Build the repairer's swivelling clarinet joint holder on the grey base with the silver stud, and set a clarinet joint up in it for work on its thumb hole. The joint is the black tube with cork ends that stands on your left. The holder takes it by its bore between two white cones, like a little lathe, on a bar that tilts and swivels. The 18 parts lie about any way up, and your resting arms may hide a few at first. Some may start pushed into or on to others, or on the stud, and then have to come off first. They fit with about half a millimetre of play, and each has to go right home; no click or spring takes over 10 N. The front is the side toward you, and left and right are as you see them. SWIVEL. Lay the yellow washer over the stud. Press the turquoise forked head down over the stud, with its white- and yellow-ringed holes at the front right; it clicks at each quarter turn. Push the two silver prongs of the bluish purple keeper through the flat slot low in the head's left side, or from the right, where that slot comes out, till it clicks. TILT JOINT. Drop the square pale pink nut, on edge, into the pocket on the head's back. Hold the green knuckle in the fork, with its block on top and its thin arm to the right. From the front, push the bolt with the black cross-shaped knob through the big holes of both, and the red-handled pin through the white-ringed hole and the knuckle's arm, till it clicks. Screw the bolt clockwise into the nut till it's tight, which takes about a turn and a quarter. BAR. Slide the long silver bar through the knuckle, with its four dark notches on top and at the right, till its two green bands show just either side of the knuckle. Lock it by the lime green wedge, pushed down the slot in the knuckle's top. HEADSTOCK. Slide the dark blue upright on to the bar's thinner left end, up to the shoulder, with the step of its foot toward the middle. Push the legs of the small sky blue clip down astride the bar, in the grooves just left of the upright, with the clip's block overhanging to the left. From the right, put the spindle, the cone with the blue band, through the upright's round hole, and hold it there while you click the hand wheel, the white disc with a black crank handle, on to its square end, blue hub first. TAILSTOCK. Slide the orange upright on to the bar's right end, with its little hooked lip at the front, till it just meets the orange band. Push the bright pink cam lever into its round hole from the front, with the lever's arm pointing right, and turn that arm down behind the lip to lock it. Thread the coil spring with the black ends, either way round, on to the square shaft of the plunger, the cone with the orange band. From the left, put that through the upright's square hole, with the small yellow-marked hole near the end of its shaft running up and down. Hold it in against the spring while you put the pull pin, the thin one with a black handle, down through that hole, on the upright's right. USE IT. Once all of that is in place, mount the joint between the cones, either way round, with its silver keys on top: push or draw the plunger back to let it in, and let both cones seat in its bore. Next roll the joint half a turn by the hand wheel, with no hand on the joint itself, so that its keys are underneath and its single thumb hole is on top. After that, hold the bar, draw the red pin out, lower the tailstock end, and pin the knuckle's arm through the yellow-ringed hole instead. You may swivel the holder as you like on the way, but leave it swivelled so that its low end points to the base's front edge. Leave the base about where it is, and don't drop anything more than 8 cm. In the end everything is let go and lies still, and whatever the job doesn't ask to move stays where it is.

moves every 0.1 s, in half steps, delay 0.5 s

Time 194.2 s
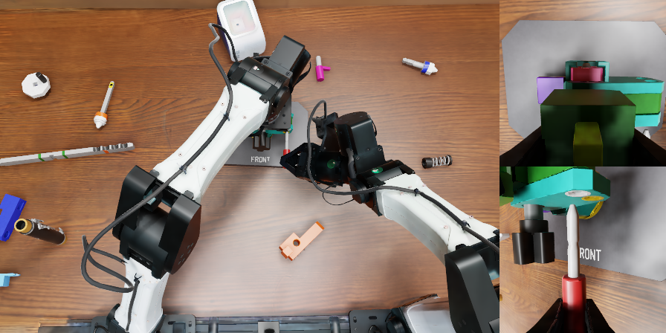C572 R517706319433568530570571498014 L505698339500597526600501497046

R499506497
R499504497
hold
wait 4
R501500498
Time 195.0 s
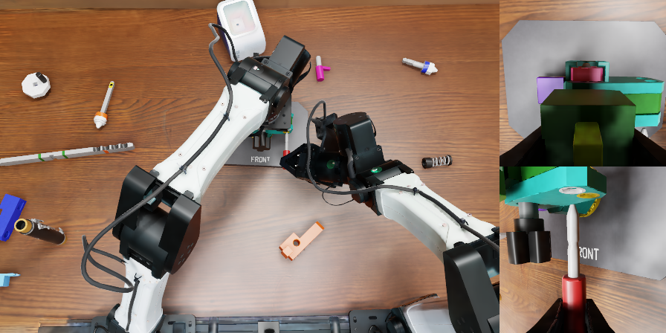C572 R516707319433568529570571497014 L505698339500597526600501497046

R503498499
R503498502
R504498505
R504496508
R503496509
R501496513
R503494514
R503494517
R503494517
R500496517
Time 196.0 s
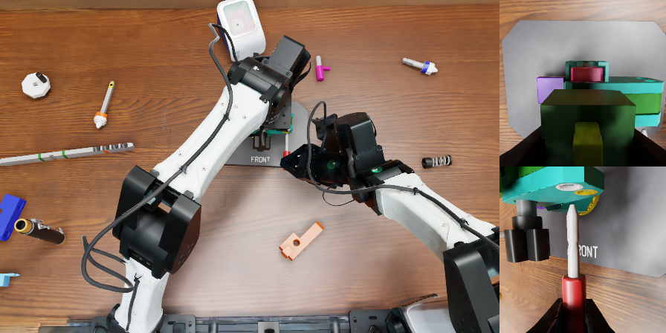C572 R517707318433568528570571496014 L505698339500597526600501497046

R500498517
R501496513
R502494511
R502494511
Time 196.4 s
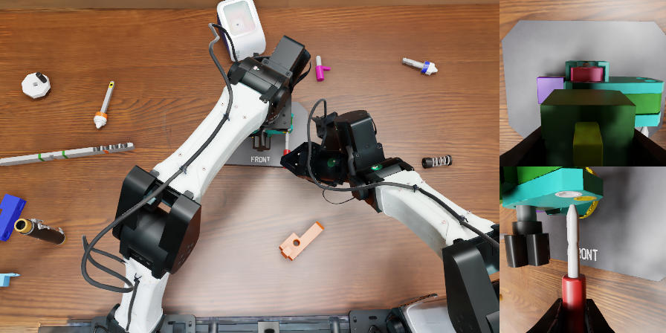C572 R517707320433568528570571496014 L505698339500597526600501497046

R502494511
R502494511
R503494509
R503496509
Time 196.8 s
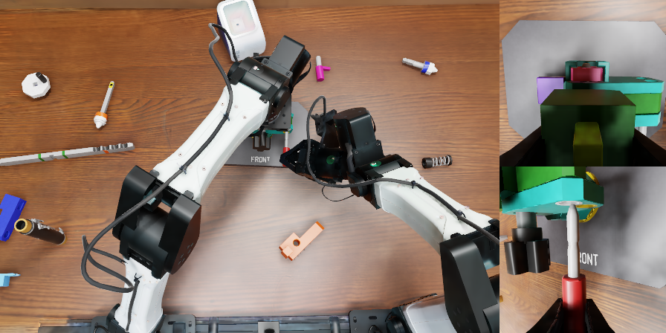C572 R516708321432568528570571496014 L505698339500597526600501497046

R503496509
R502496508
R502496508
R502496508
R502496508
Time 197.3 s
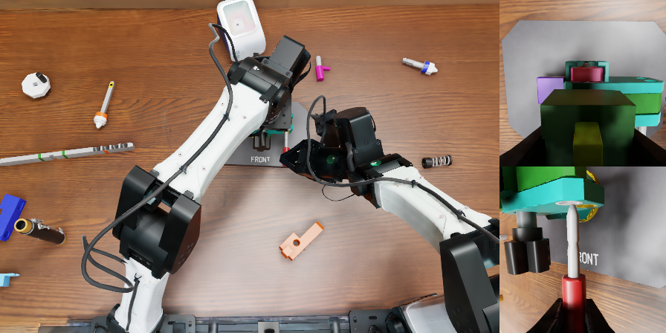C572 R516708321432568527570571496014 L505698339500597526600501497046

R503496507
R501496506
R501498503500500500490
R501500498
R498500492
R497502483
R496502478
R496502473
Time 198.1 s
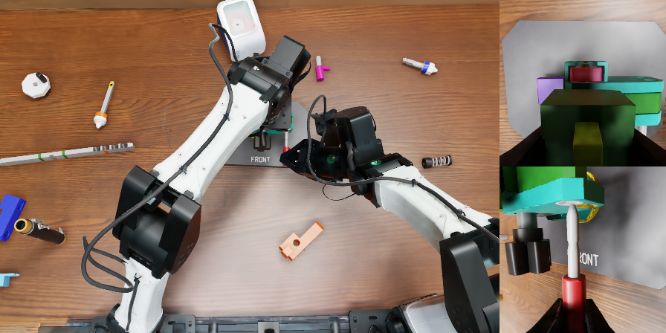C572 R517707321432568527570571496014 L505698339500597526600501497046

R498502474
R500502476
R499502473
R498506467498502499490
R500506471
R501506477497502501490
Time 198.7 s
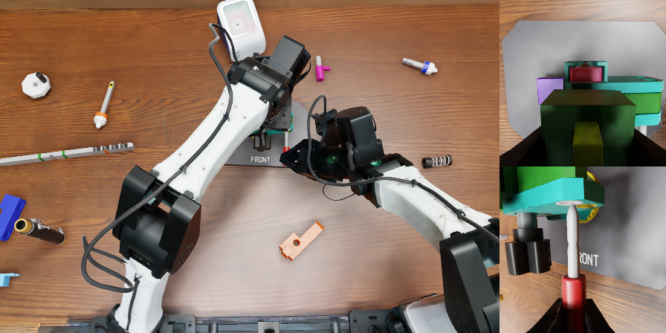C572 R517707321432568528570572497014 L505698339500597526600501497046

R501506477
R500506476
R498506474
R498506474
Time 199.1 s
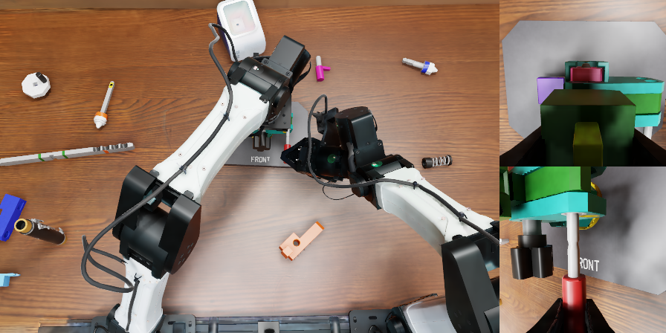C572 R517707322433568531570571498014 L505698339500597526600501497046

R496506473
R496506473
R499506477
R500506483
R499508487
R498508489
R497504493
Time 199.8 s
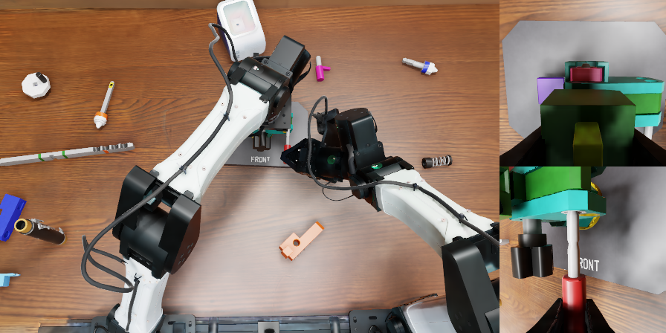C572 R517707321433567531570571498014 L505698339500597526600501497046

R498502496
hold
hold
R498498499
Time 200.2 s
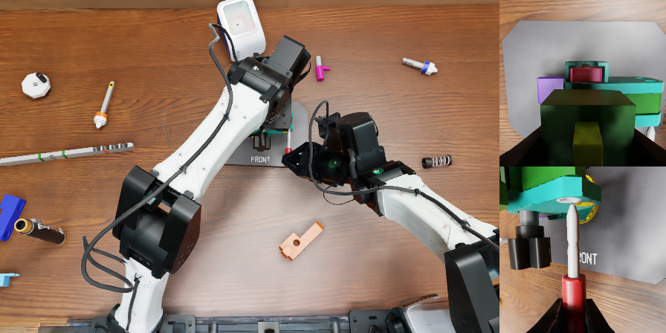C572 R517707320433567531570571496014 L505698339500597526600501497046

R498498499500496500490
R500496500
R500494500
R498492506
R499492509
R498490511
